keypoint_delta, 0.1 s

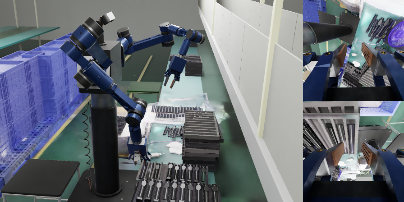R -51 800 1341, 7 88 47, -99 -1 15, 40. L 103 586 1890, -39 91 -12, 90 40 19, 35. Camera 928, 0 34 94, 100 0 0

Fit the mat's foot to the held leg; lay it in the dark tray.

done
